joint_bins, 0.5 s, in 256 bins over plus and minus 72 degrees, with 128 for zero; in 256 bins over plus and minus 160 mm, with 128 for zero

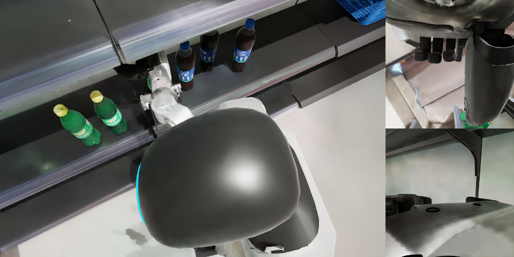R joints -44 3 -48 -47 -21 58 -36, 239 -429 282, 81 -58 12, -58 -81 -1, 61, tips -46 64 198, -47 142 205, -40 77 130, -64 82 125, -80 90 121. L joints -8 25 -13 9 0 -22 46, 310 195 156, 84 -52 -15, 54 81 24, 104, tips 6 43 197, 11 170 209, 21 89 128, 40 92 130, 61 100 128. Camera 114 28 785, -6 -38 -92, -99 14 0

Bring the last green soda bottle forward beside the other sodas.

99 122 121 148 116 132 98 164 128 128 128 128 128 128 128 128 128 128 128 128 128 128 128 128 128 128 128 128 128 128 255 128 128 128 128 128 128 128 128 128 128 128 128 128 128 128
